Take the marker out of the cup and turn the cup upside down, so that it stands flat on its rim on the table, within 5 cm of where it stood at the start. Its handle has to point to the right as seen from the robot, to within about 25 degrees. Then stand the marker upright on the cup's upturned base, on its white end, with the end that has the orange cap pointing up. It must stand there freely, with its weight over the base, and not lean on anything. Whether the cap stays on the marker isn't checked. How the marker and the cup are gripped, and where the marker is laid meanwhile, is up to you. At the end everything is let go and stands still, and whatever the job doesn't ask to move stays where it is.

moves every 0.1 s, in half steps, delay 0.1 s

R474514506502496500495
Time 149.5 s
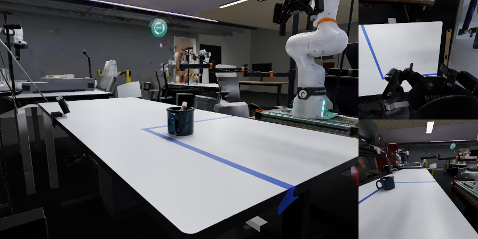C511 R589477441500600494551495414088e663390537

R449528513502490498495
R423540519504486498500
R429532515504488500500
R421534513504486500500
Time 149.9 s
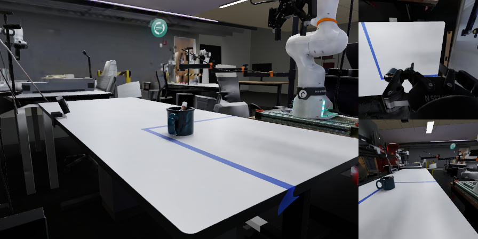C511 R583482444502600496554495416083e660390536

R417530511504484500500
R405532512504482500500
R421524509504486500500
R419526509504486500491
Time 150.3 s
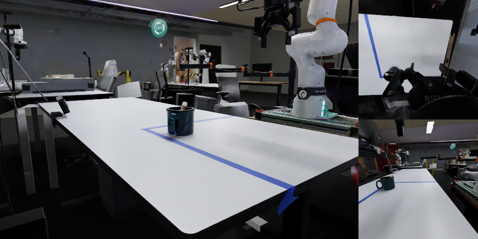C511 R573487446504600498559496420083e653390531

R415530509504484500491
R405534512506482502493
R421526509504486502500
R417528509504486500495
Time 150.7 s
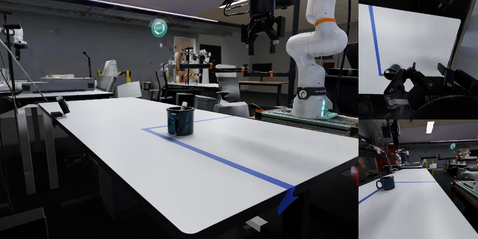C511 R563493449505600500564497424074e646391527

R413530510504484500495
R403534514504482500495
R419526509504486502500
R417528509504486500500
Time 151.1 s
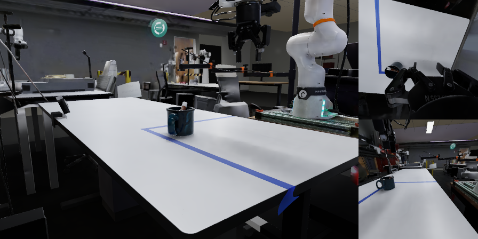C511 R554498451506600502569497428069e638393523

R413530510504484500500
R403534514506482500500
R419526511504486502500
R417530513504486500491
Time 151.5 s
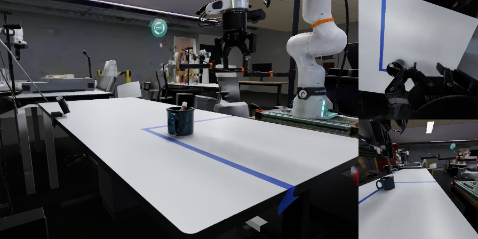C511 R544503453507600505574498432069e630395520

R413530512504484500491
R403534516506482500493
R419526513506486500500
R417530513506484500496
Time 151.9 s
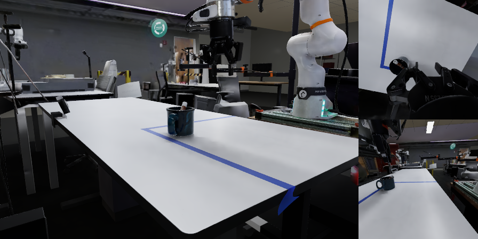C511 R533509456507600507578499438059e621400516

R415530515506484500500
R405534518506482498500
R423524515506486498500
R421526517506486498495
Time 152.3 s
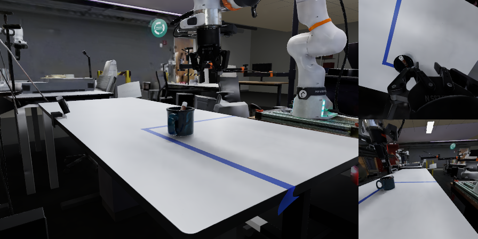C511 R523514458507599509582499443055e613405513

R417528519506484498495
R409532520508482497500
R425524517506486498500
R427524515506486498495
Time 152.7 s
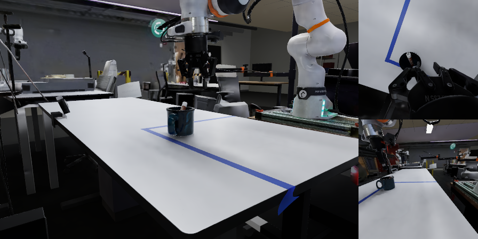C511 R514519460507599511586499448050e607410511

R433520516506486498495
R437516514506488498500
R441514514506490498500
R447510513506490498500
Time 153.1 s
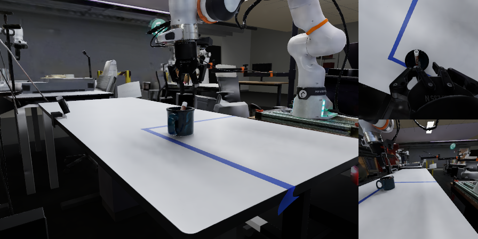C511 R506523462507599513588499453045e601416509

R455508511504492498500
R461504510504492498500
R465502512504494500500
R465500512504494500500
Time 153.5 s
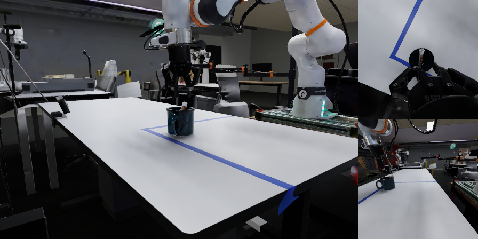C511 R502525462508599514589499455045e598420508

R467500512504494500500
R469500512504494500500
R473500512504494500500
R477498511504496500500
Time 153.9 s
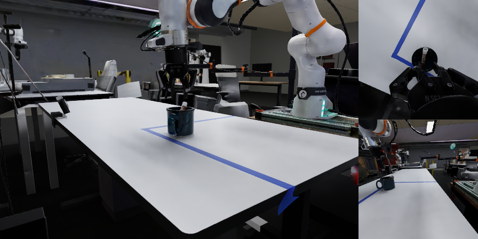C511 R500526463508599514590499457045e596422508

R481494509
R485492509
R487490509
R487492509
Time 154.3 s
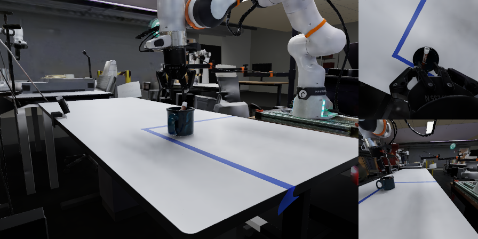C511 R499526463507599515590500457045e595423507

R490492507
R492496505
R496500502
hold
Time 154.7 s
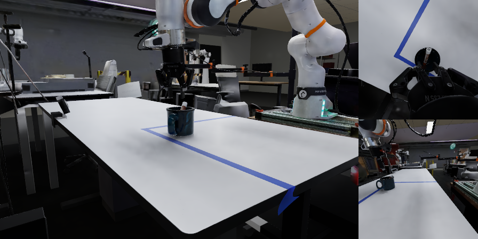C511 R498525464507598516591500458045e595423507

hold
hold
hold
hold
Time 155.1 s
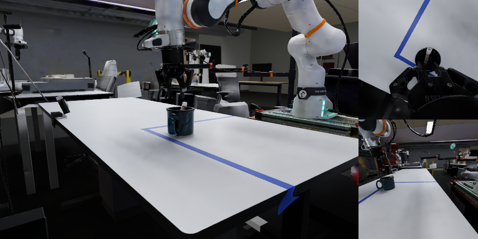C511 R498526464507598516591500458045e595423507

hold
R516512497500498500488
R530526496500496500488
R532546500500496500488
R526556504
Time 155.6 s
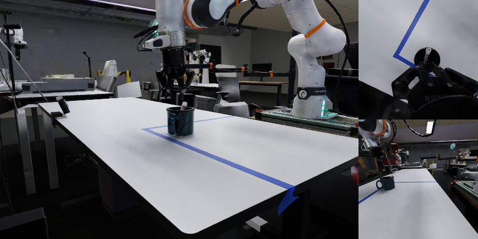C511 R500529464508598517591499459032e595424507

R518556507
R512548507
R508540506
R506528506
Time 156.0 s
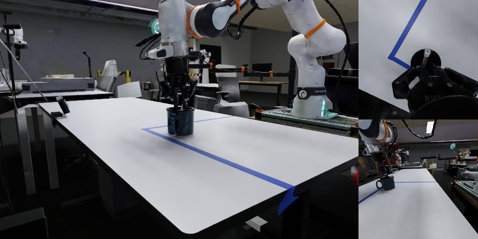C511 R502535464509598517592499460031e594424507

R504524506
R503522508
R503522508
R503524508
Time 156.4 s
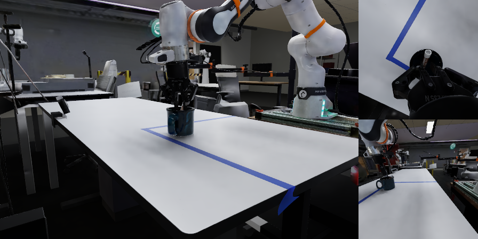C511 R502538464509598517592499460031e594425507

R503524508
R501520508
R502514506
R502508506
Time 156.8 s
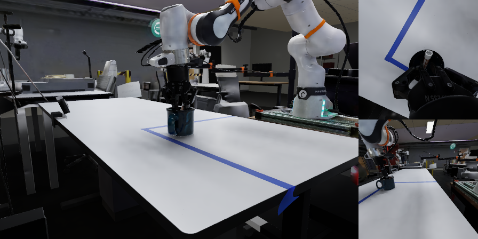C511 R502540465509598517592499460031e593426507

R502506506
R502506506
R504504506
R506500504
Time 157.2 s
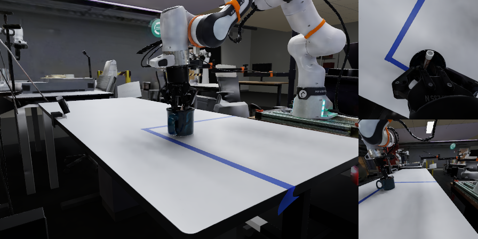C511 R502542465507598516592500460031e593426507

R506494504
R504490502
R504490502
R502494500
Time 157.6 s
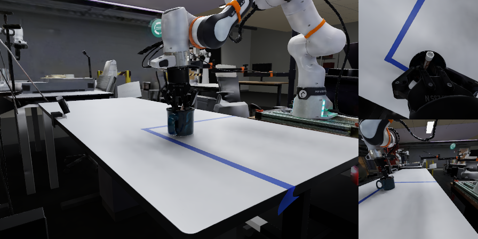C511 R502541465507598516592500460031e594425507

hold
hold
hold
hold
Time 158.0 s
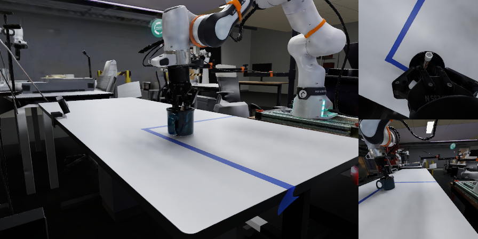C511 R503541466507598516591500459031e594424507

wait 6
R498502498500500500470
R498502498500500500470
R498502498500500500473
R498502498500500500482
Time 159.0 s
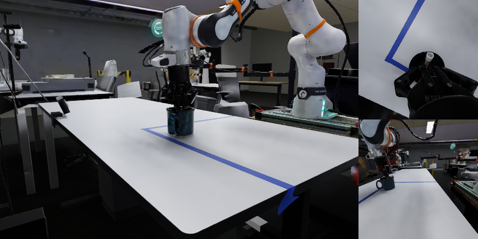C511 R503541466507598516591500459017e594424507

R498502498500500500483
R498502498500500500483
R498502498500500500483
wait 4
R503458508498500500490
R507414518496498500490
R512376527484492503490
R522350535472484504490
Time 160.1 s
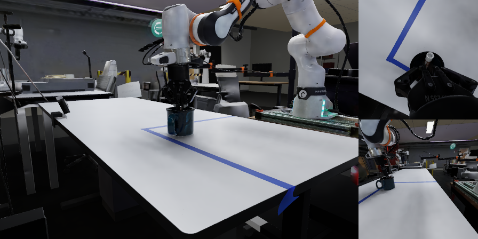C511 R501536466505599515591502460017e596421510

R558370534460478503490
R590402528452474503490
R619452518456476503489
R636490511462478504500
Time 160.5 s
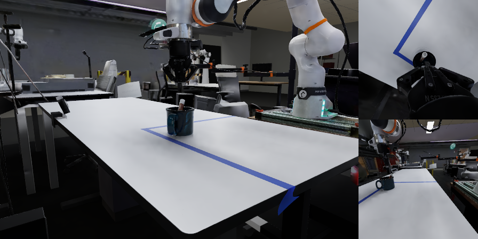C511 R504519468502600495595497469001e604410518

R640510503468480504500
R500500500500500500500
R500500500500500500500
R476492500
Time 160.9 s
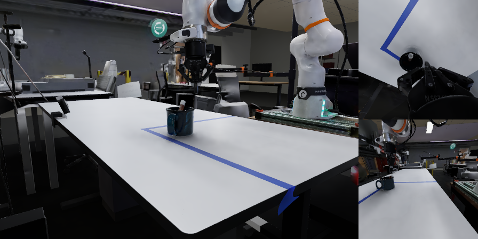C511 R514521467501599486597496475001e611404522

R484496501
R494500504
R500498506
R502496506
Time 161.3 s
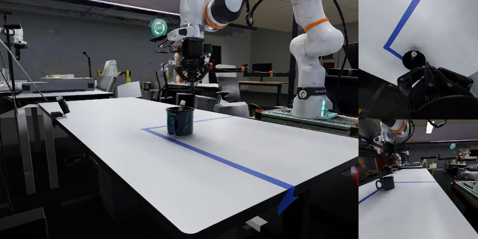C511 R512521466501599486597496474001e610404521

R504496506
R504496504
R504498502
hold
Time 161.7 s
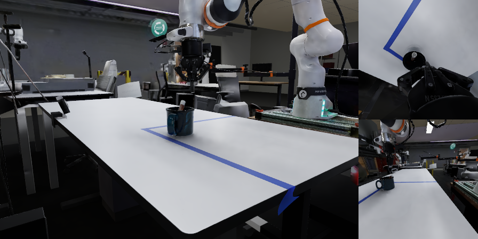C511 R512521467501599487596495474001e610405521

hold
hold
R478508495512510499516
R461516489520518495516
R457518483520518495514
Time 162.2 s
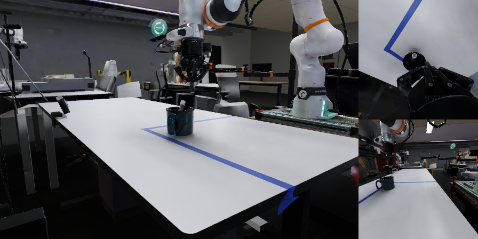C511 R511521468502600492595496470013e608406520

R449524477520518495521
R449528479518516495517
R449528483516516495513
R453524483514514497500
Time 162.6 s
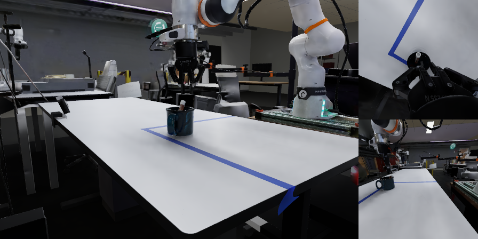C511 R506523466504600502592497462034e603411515

R459522485512512497500
R471516488508508499500
R475514488506508498508
R477512488506508498508
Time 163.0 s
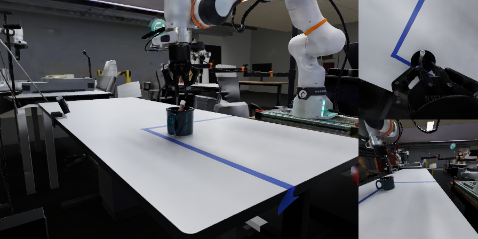C511 R502525465505600507590498457035e599416512

R475512488508508499506
R475514488508508499500
R479514489506506498500
R483514489
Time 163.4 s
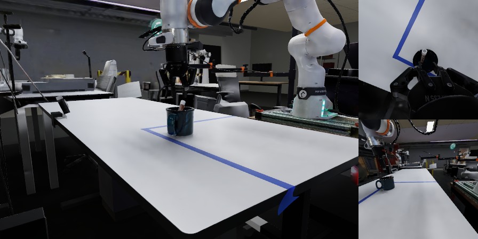C511 R500525464506599511589500453041e597419510

R487512491
R490510493
R492508495
R494506496
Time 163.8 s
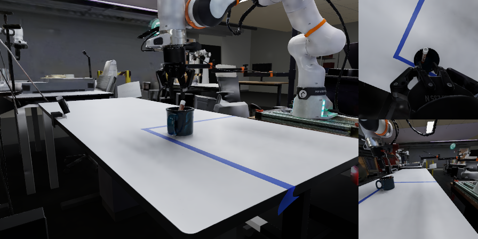C511 R498526464507599512588500453041e596421509

R496506496
R498504496
R500504498
hold
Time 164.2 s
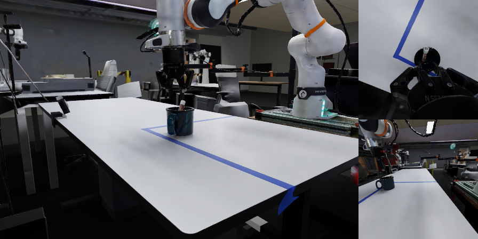C511 R498527463507599512588500453041e595422509

hold
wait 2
R506524500498498502490
R508544503496498502490
R510558505494498504492
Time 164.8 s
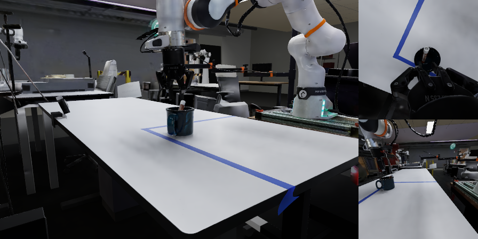C511 R498528463507599512588499453031e595423509

R512562505494498504500
R512554507494498504500
R510534505494498504500
R508524505494498504500
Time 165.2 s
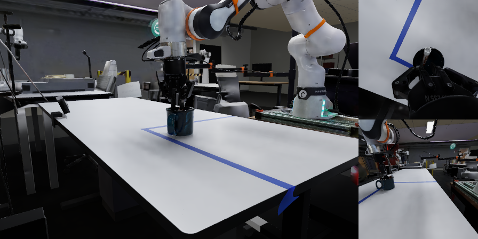C511 R499536464506599511588500453031e594424508

R506520504
R506520504
R506524504
R506526504
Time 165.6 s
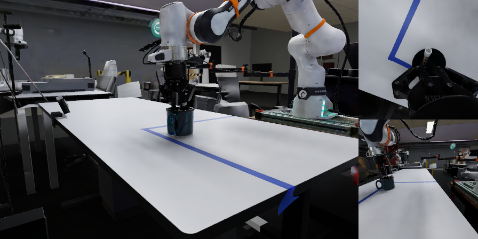C511 R499539464506599511588500453031e594424508

R504526504
R504522504
R504516504
R504510504
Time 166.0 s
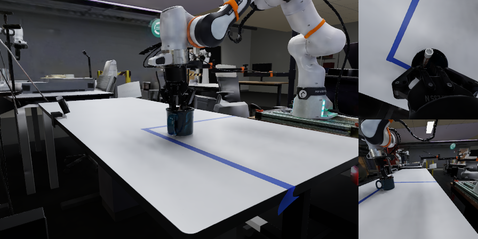C511 R500542464506599511588500453031e593425508

R504506504
R504504504
R504504504
R506502504
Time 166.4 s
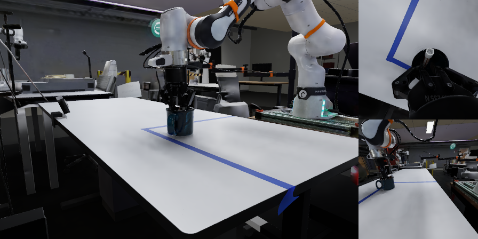C511 R499543464505599510588500453031e593425508

R506498502
R508494501
R506490498
R506492498
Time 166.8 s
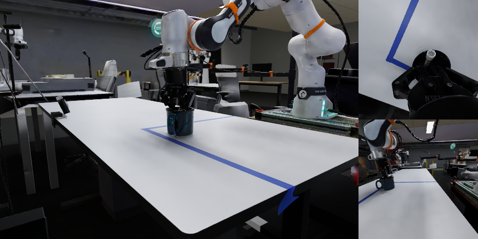C511 R500543465505599509589500454031e593425509

R504494498
hold
hold
R500504498
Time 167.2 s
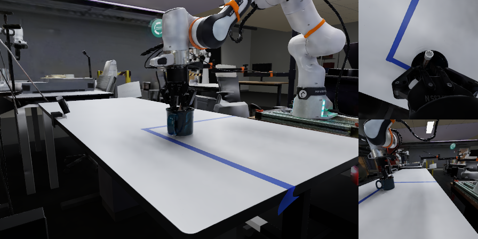C511 R500542465505600509589500454031e594424509

R498504498
R498502498
R498502498
R498502498500502498469
R498502498500502498469
R498502498500502498472
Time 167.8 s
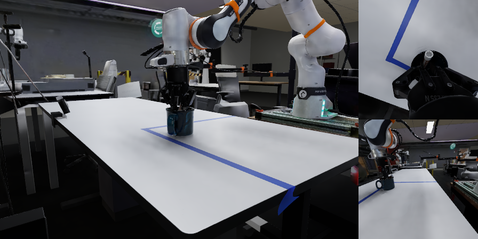C511 R500542465505600509589500454018e594424509

R496502498500502500482
R496502498500500500484
R496502500502500500484
R496502500502500500484
R496502500
R496502500
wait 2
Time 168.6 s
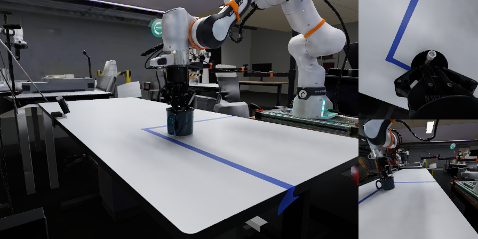C511 R500542464505600508589500454017e594424509

hold
hold
hold
hold
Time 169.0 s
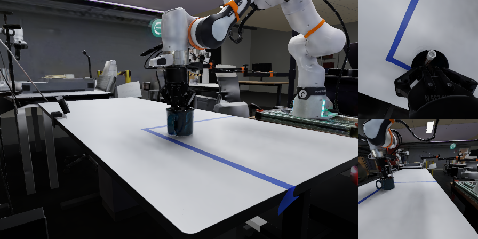C511 R500542464505599509589500454017e593424509

hold
R507460508500500500490
R515420515498498500490
R521384523488492503490
R526358530478486505490
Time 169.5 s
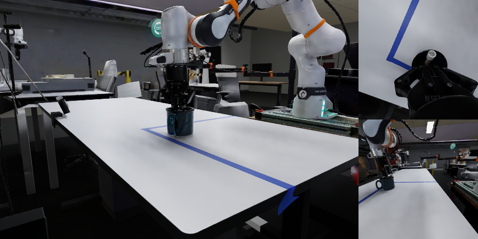C511 R499537465504600508589500454017e595421511

R548366531466480506490
R570384533460476505490
R595432520461476508490
R614472509463478510490
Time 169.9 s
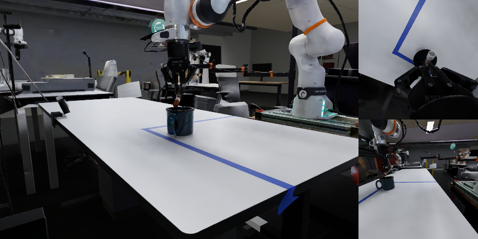C511 R502519467502600492593495464017e603411518

R618500500469482510490
R622512498473482510490
R620514500473484510490
R614510503473484510490
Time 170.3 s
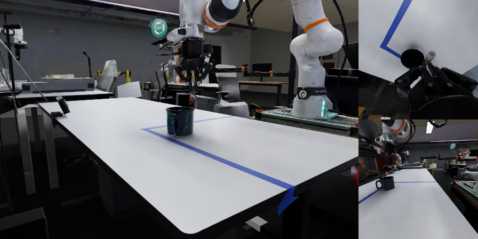C511 R517522463502597476596491474017e612403523

R608516507471484512490
R604524511469482514490
R583522515477486515490
R573536521475484516490
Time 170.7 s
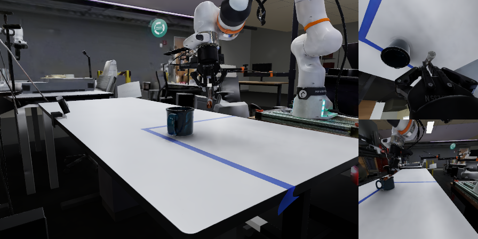C511 R530526460503592460598490484017e617400525

R567548518471482516490
R551538519477486515490
R547552521477486515490
R543562515475484514490
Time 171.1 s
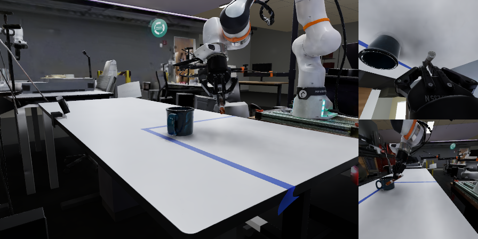C511 R538532459504585447600492494017e616400526

R535554514479486513490
R525564518485490511490
R515562517487492509490
R509560515489492509490
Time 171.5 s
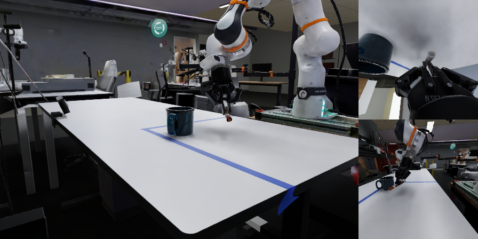C511 R543541459505578438600495502017e611403528

R505554512489494509490
R499544510492496507490
R495534508494498508490
R494526508498500506490
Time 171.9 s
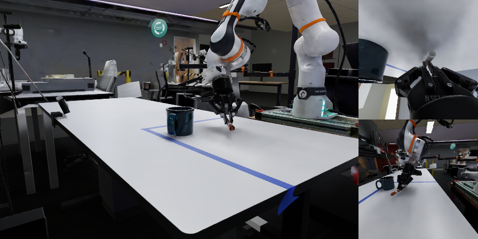C511 R544549460506575434600497506017e605407529

R494522508500502506490
R495520508500502506490
R495520510500502506490
R495520512502502506490
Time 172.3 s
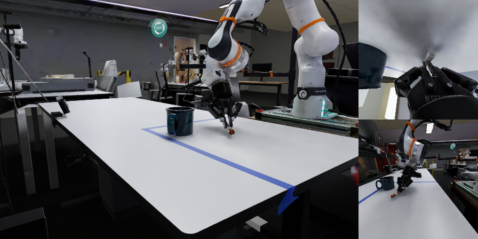C511 R544552459506574433600497507017e601409529

R495516512502502506490
R495512512502502506490
R495506514502502506490
R495502514502504506490
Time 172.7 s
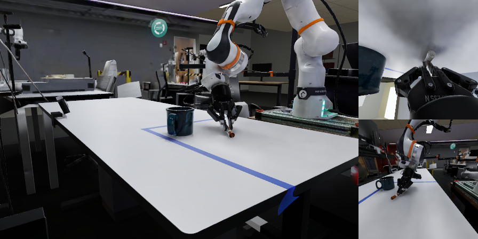C511 R544554459507574433600497507017e600411530

R497502514502504506490
R497500514502504506490
R501502514
R505502512
